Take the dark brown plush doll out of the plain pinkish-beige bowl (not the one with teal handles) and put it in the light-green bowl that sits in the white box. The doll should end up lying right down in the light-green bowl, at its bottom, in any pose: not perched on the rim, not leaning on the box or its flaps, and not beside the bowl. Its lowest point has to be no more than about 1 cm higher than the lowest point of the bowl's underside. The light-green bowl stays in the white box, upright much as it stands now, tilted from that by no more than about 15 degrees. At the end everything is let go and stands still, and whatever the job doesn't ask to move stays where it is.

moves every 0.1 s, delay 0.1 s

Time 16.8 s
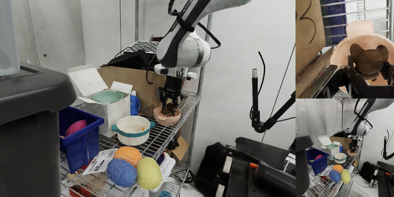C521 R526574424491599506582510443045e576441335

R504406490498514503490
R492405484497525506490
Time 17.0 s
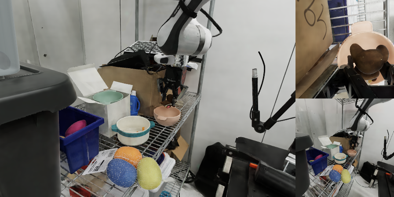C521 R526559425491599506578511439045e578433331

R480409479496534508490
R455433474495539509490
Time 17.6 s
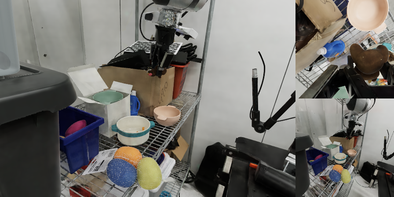C521 R507531415484598507534513407045e578422319

R404521493498544511490
R406523499499539510490
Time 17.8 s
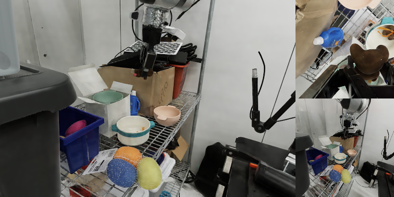C521 R494532410482598508512510401045e573424316

R409523502500533509490
R426519506501521507490
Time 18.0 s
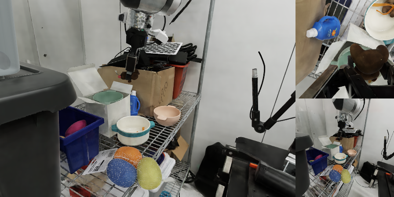C521 R481534406480598510492509401045e567429315

R443515510502512506490
R464511513502506504490
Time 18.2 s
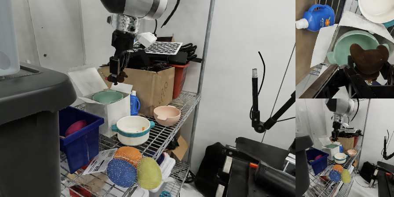C521 R471536405480597513481509402045e562435315

R480507513501503503490
R488505512
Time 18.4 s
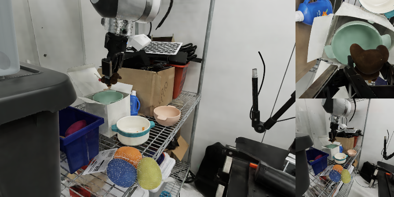C521 R466537405479597514478510403045e560439315

R492504508
R492504505
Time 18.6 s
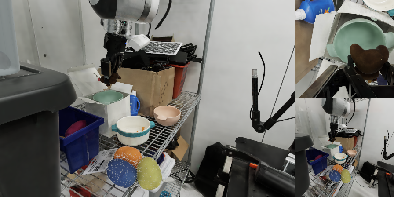C521 R466537407479597515478510403045e559440315

R492505504
R494506504
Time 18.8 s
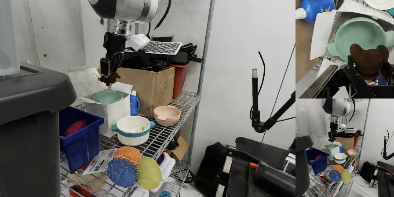C521 R465537407478596515477510403045e559440316

R496505503
R498503503
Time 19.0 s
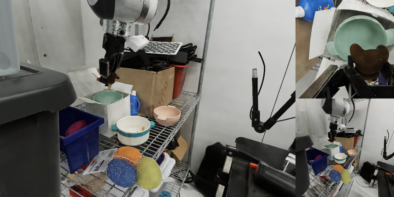C521 R464538407478596515476509403045e559442316

hold
hold
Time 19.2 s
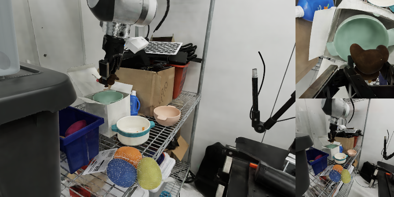C521 R464539408478596515476509403045e558443316

R500498499
R501499498
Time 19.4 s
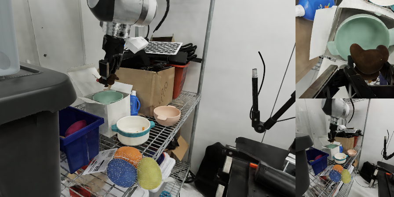C521 R463539408477596515477509403044e558443317

R501500498
R501500498
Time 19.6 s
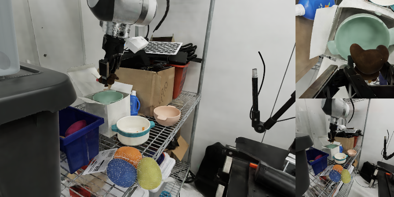C521 R463539408477596515477510403044e558443317

R501500498
R501500498
R501500498
R501500498
R501508499
R500517500
R499535502
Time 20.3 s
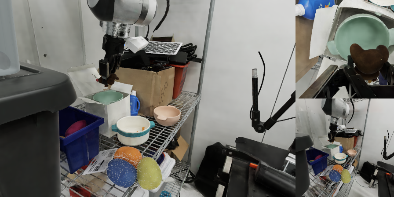C521 R463539408477596515477509403044e558443317

R498551504
R496554506
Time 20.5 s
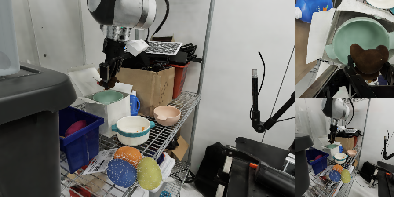C521 R464543407478597513477508403044e558445317

R493551509502500502490
R491538510503500503490
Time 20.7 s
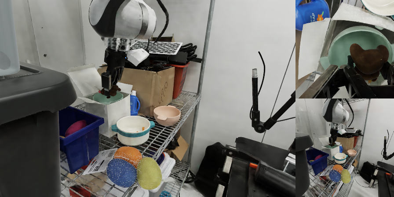C521 R465552407480597512478507403044e557448319

R490527510503500503490
R489513509503500503490
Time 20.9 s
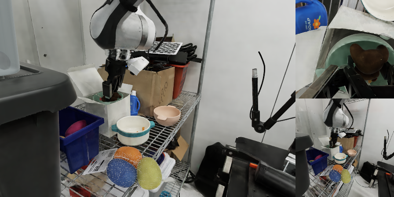C521 R466558407480597512478507403044e556452320

R489505509503500503490
R490500508503500503490
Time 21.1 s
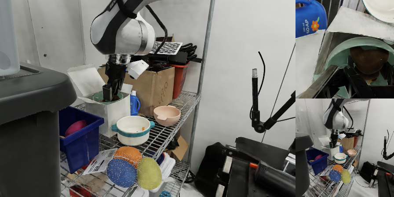C521 R465561407480597512478508403044e555454320

R491499507503500503490
R492500507502500503490
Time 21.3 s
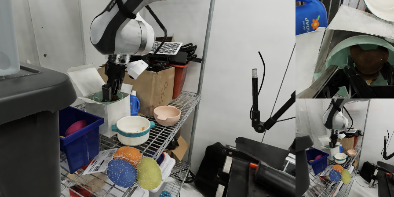C521 R465560408479597512478508403044e555454320

R493501507502500503490
R494502506502500502490
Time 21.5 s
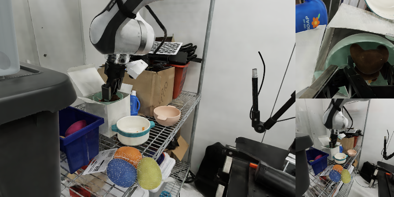C521 R464560408479597513478508403044e555455320

R496503504
R497502502
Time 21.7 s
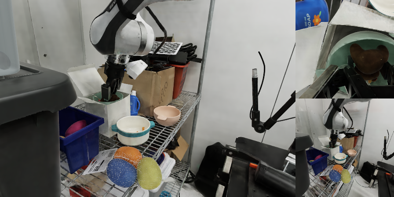C521 R463560409478596514478509403044e555455321

R498501500
hold
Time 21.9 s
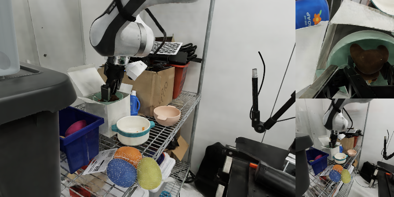C521 R463561409477596514478509403044e555456321

hold
hold
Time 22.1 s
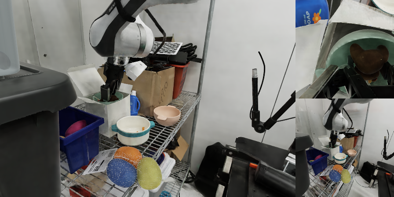C521 R463561409477596514478509403044e555456321

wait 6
R502499499500501500516
R502498499500501500516
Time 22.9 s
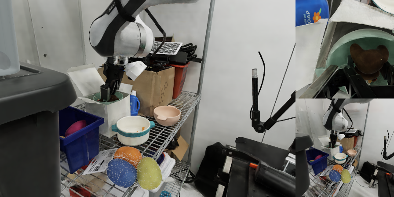C521 R462561409477596514478509403044e555456321

R503491499500501500516
R504484498500501500508
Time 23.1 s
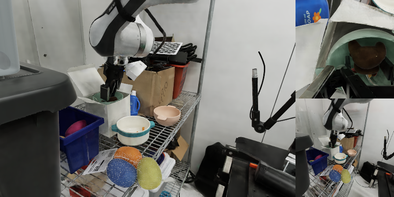C521 R462561410477596514478509403057e555456321

R508466495
R514450492
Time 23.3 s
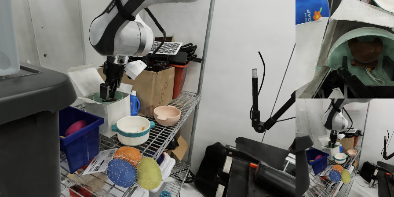C521 R462559410476596515478509403061e555455321

R524440485
R534437477
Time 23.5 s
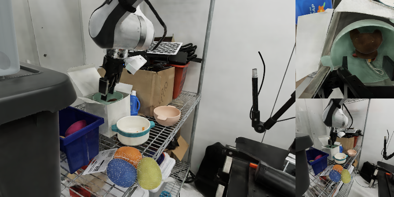C521 R461553411474595516477510403061e556452320

R537450474498499496500
R537464472498499496500
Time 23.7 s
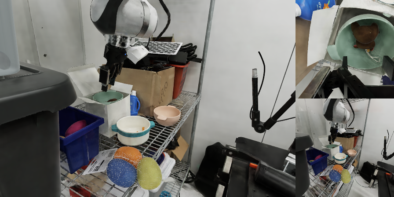C521 R463543410473595516476510403061e559444318

R532480476498499495528
R528490481498499495528
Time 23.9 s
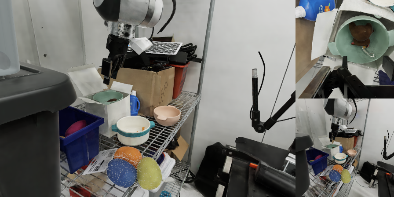C521 R466537407473595516476509403062e561438316

R522497486499499495525
R518499490500499496515
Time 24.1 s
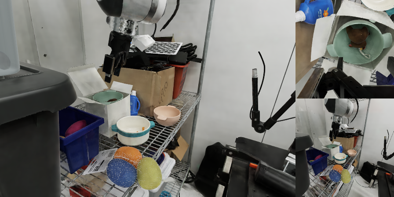C521 R468536406474595515477509403078e562435315

R515499492500500496505
R513498493500500497500
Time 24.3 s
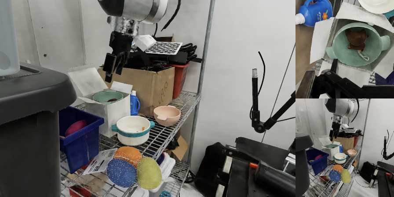C521 R469536405474596514477508403089e563434315

R512497494500500497500
R511497495500500497500
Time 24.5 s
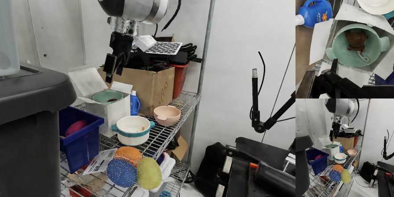C521 R470537405475596514477508403089e563434314

R510497495
R507497496
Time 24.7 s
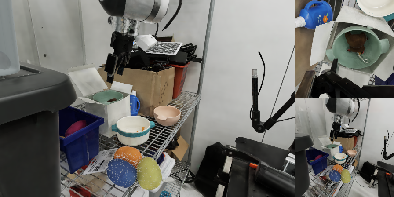C521 R471536404476596515477509403089e563433314

R504498497
R502500498
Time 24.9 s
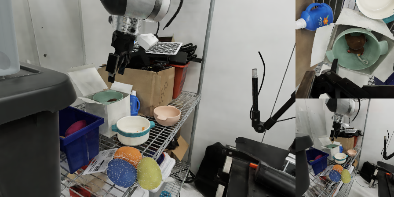C521 R472536404476596515477509403089e563432313

hold
hold
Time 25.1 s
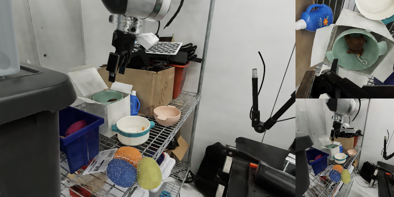C521 R472535403477596515478509403089e564431313

hold
R498500501
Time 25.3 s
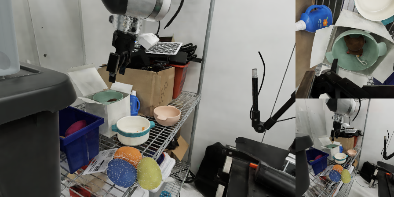C521 R473536403477596514477509403089e564431313

R498500502
R498500502
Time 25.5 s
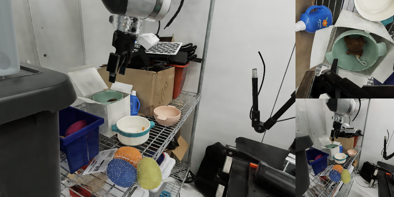C521 R473536403477596514477509403089e564431313

R498500502
R498500502
R498500502
R498500502
R498500502
R498500502
R498501502
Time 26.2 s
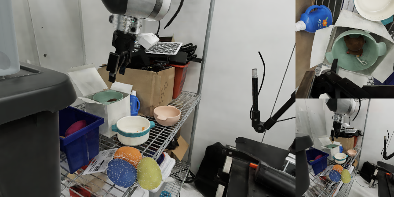C521 R473535403477596514477509403089e564431313

R499501502
R499502502
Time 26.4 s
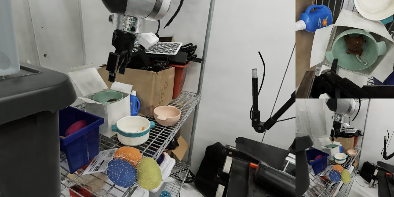C521 R472535403477596514477509403089e564431313

R499502502
R500502502
R500502502
hold
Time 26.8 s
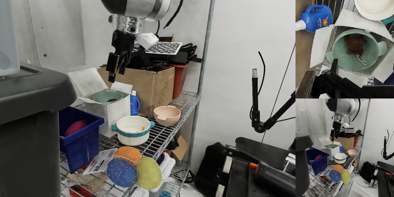C521 R472536403477596514477509403089e563432313

done
